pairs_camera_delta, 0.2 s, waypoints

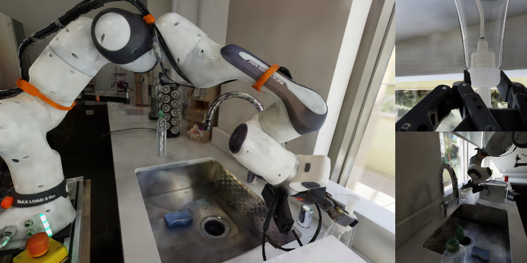R 365 207 478, 81 57 15, 4 -31 95, 38. Camera 455, 6 -95 -31

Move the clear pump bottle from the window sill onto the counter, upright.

position x=-2 y=+2 z=+0 rotation rx=-0.1 ry=+0.1 rz=+0.5 grip=-37
